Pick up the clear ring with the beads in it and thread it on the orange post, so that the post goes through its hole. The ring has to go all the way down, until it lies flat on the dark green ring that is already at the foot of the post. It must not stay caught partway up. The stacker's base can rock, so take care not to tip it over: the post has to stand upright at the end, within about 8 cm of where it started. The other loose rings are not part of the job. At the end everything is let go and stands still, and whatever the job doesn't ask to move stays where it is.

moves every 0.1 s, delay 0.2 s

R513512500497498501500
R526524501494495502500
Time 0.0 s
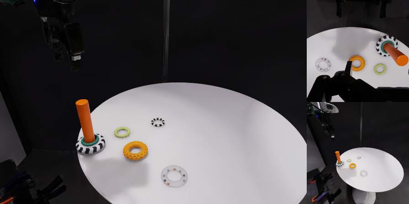C529 R447546370500600501430499572088e360463288

R544540502489490504500
R561551503485486506500
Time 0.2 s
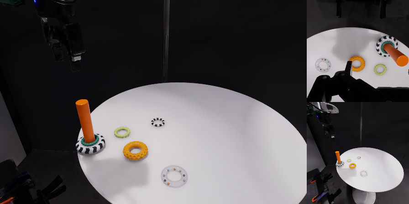C529 R447547370499600500430499571088e361463289

R573559506479482508500
R580563509476480510500
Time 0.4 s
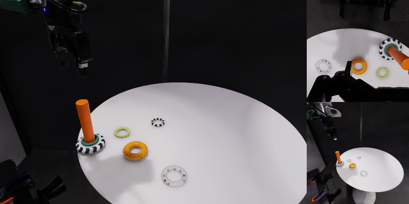C529 R451552370498600495427501568088e366461293

R582565512473478511500
R581565513471476512500
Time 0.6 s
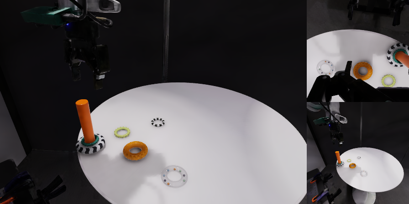C529 R459560369495599486421505562088e377459302

R578563511470476513500
R576560511470476513500
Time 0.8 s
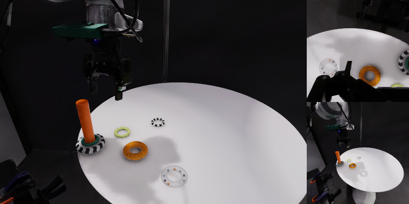C529 R470570370493596473415508552088e391460315

R575560512470476513500
R574561513470476513500
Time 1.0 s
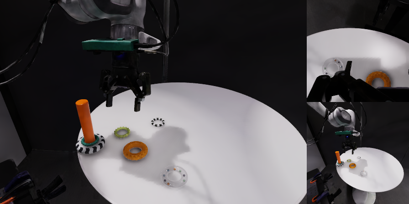C529 R480580370492591459409510540088e404465327

R572564513472478512500
R571567511474480511500
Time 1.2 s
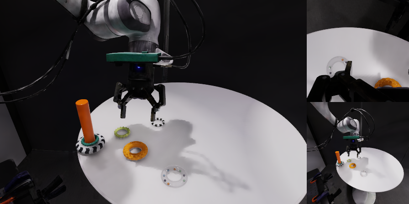C529 R489589371492583445404509527088e416474338

R563563505479484508500
R555558500483488506500
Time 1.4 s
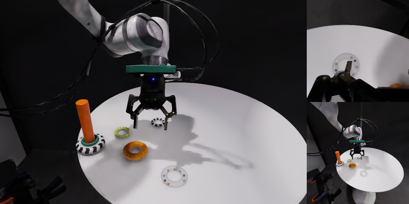C529 R496596372494577437402507518088e424483346

R541545494488492504500
R530533491492495502500
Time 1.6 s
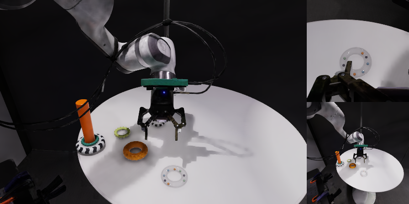C529 R506610372497568427400502507088e432499354

R520515494495497501500
R513502498497498500500
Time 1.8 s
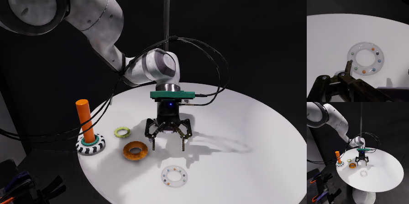C529 R511619370498564423400501503088e436509358

R510494501
R507491501
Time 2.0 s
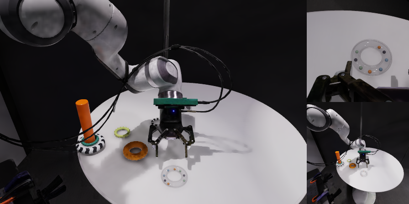C529 R513623369498563422400500502088e438513359

R506492500
R505493498
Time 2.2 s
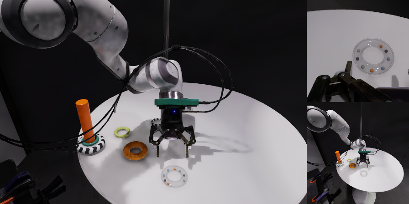C529 R514623370499563422400500502088e438514359

R504494498
R502497499
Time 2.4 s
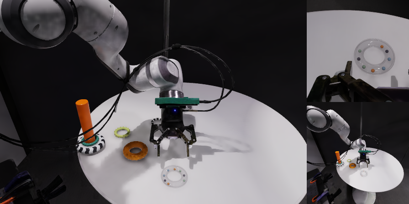C529 R515622370499563422400501502088e438514359

hold
hold
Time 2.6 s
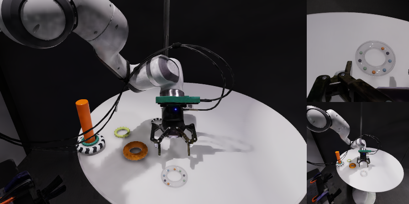C529 R515621369499562422400500501088e438514359

hold
hold
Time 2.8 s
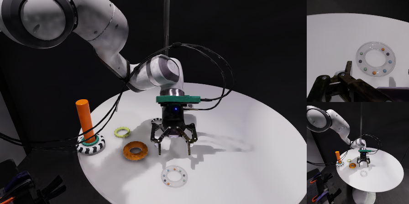C529 R515620369499562421400500501088e438514359

hold
hold
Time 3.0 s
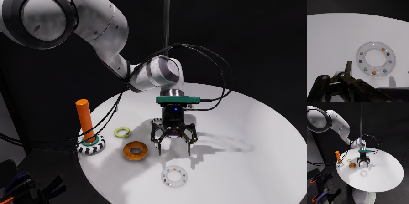C529 R515621369499562421400500501088e438514359

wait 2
R499508492
R499516484
R498521478
R498524476
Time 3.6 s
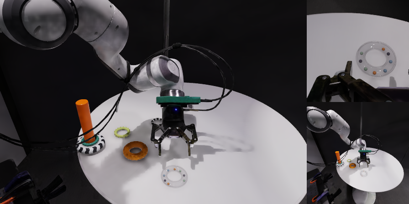C529 R515621369499561421400500501088e438514359

R499523478
R499517484503500499500
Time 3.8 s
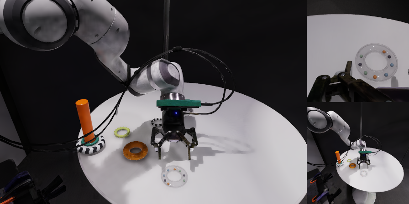C529 R515622367499560420400500501088e438515359

R499514487504501499500
R499512489504501498500
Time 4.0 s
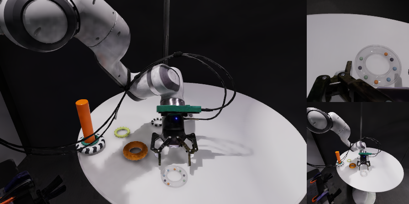C529 R515626363499559419400499500088e439515359

R499512490504501498500
R499512490504501498500
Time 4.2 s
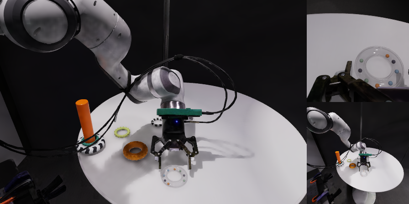C529 R515627361499559419400498501088e439515358

R498511490504501498500
R498511490504501498500
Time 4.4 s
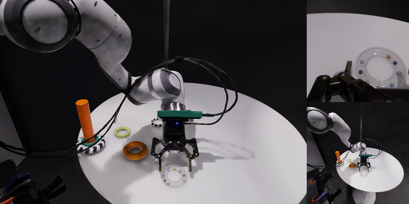C529 R515628360498559419400498501088e440515358

R498511490503501498500
R498509493503501497500
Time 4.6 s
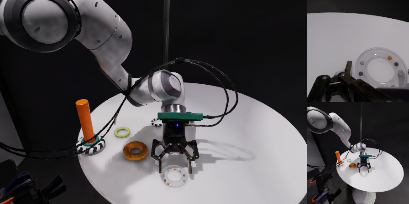C529 R515629359498559420400498501088e440515358

R498508495504501497500
R498507497504501497500
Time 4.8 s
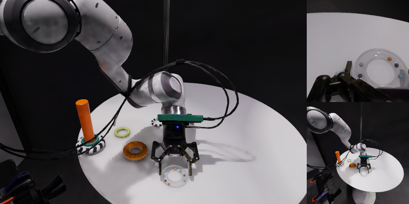C529 R515630357498559419400498501088e440515357

R498506498504501497500
R498505498504501497500
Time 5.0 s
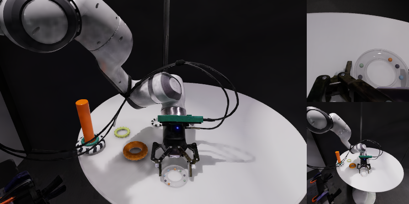C529 R515631357498559419400498500088e440515357

R498505498504501497500
R497503497503501498500
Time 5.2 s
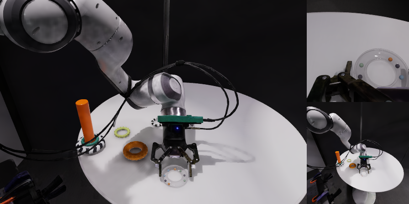C529 R515631357498559419400498500088e440515357

R497500498
R497497499
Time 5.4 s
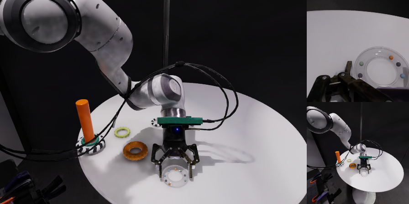C529 R516632357499561420400500501088e440515357

R497497501
R497498502
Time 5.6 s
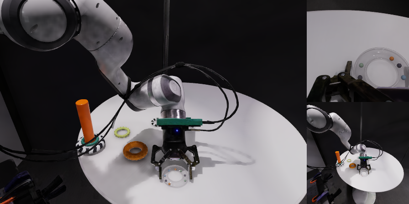C529 R515633356499561421400500501088e440515356

R498500501
hold
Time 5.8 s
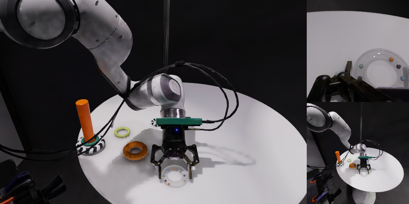C529 R515632356499562421400501501088e440513356

R501502500
R502502500
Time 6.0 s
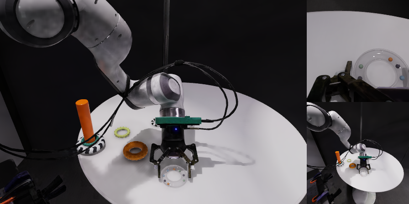C529 R514631357499562422400501501088e440513356

R502502500
R502502500
R502502501
R501502501
R501502501
R501502501
R502502501
R502501501
R502501501
R502501501
R502500501
hold
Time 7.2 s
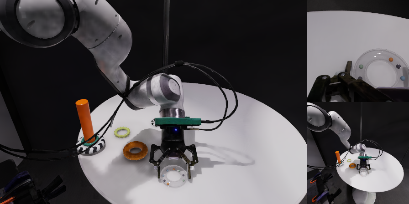C529 R514632356499562421400500501088e440513356

hold
hold
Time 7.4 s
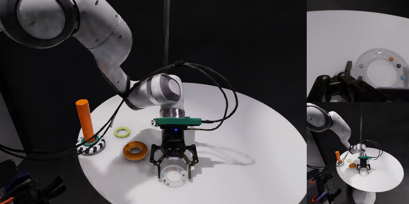C529 R515632356499562422400500501088e440513356

hold
hold
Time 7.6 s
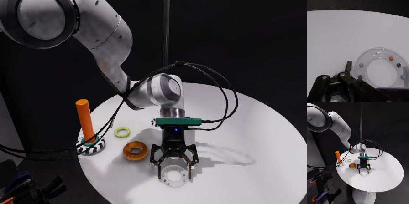C529 R515632357499562422400501501088e440513356

hold
R499499499499500501460
R499499499499500501460
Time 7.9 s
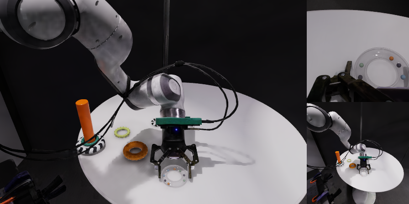C529 R515632357499562422400501501088e440513356

R499499499500500501460
hold
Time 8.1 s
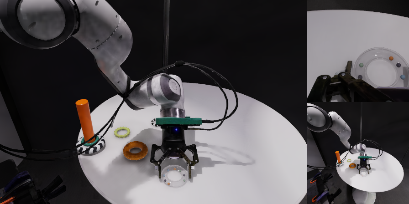C529 R515632357499562422400501501087e440513356

hold
hold
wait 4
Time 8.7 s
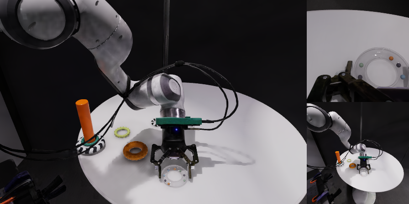C529 R515632357499562422400501501087e440513356

hold
R498487500
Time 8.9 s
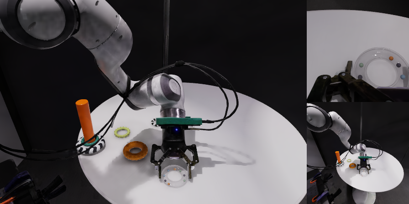C529 R515632357499562422400500501087e440513356

R498474501
R496454503500499500490
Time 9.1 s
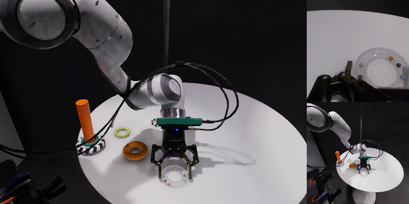C529 R515632356499562421400500501087e440513356

R493437505500498499490
R485422508500493499490
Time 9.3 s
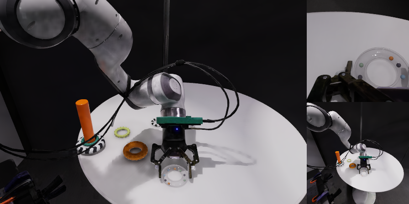C529 R515631356499562421400500501087e440513356

R475414511500489499490
R462413515500484500490
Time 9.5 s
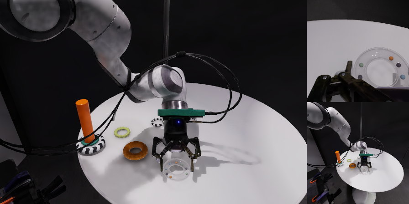C529 R516622357499562421400500501087e439508355

R453415517500481500490
R442423520500478500490
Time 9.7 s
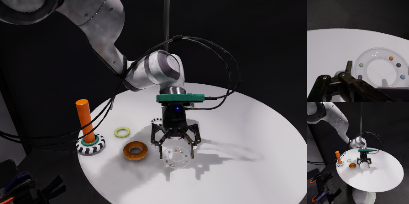C529 R515611360503562421400500496087e434500353

R436430522500477499490
R428442524500475499490
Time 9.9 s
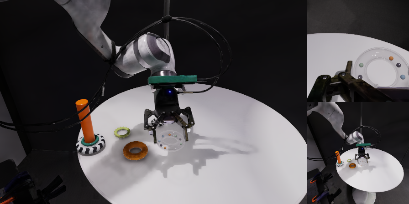C529 R510599364510562422401500487087e428491351

R425451526500474499490
R422463527499474499490
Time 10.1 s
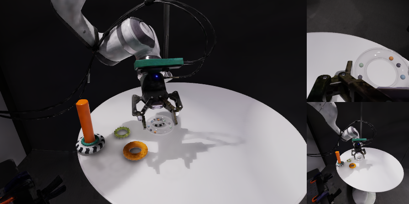C529 R502589369518562424403499477087e420482348

R422471528500474499490
R422480530500475499490
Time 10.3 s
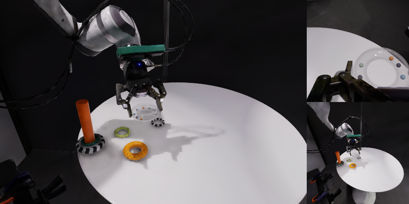C529 R492582375527562427406499465087e412475345

R424486531500476498490
R426493532501479498490
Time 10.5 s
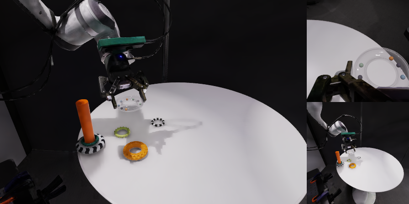C529 R480578382535562430411499454087e405471343

R428498533501481498490
R436502529502486497490
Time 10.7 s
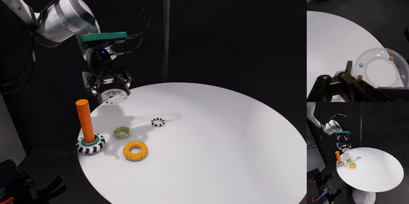C529 R468577388543562434417498444087e400468341

R443505525502489497490
R455505519502494497490
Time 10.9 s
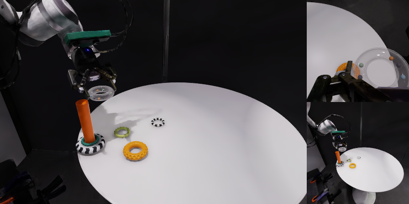C529 R458577394549562439424497435087e396467341

R463506514502498498490
R476505508
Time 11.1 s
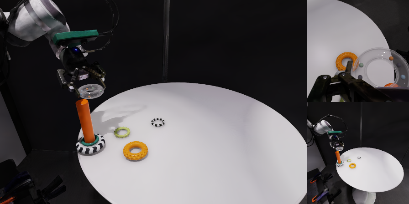C529 R449577399554562443428498430087e393467341

R485505503501503499490
R491503500501503499490
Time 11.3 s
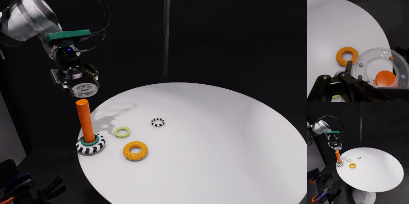C529 R445578401556562445430498428087e392467342

R493503500502504499490
R493502501502503499490
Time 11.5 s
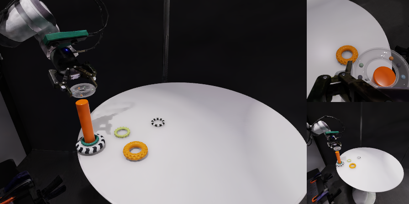C529 R443578402556561445431498428087e392468342

R493502501502503499490
R494501501502503499490
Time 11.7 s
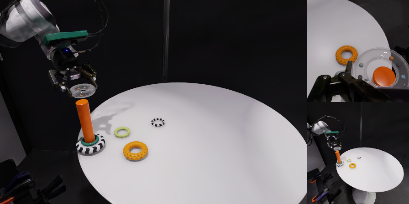C529 R443578401556561444430499428087e392468342

R495501501
R497500501
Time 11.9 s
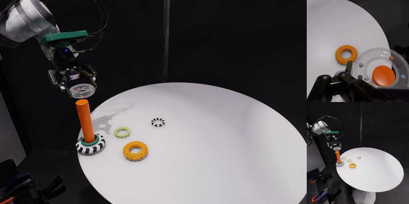C529 R443579401556562444429499429087e392468342

hold
hold
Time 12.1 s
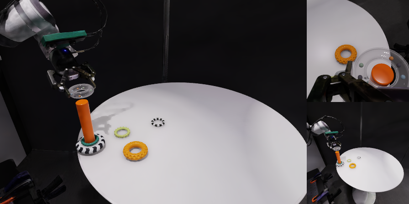C529 R442579402555562444429500430087e392468343

hold
hold
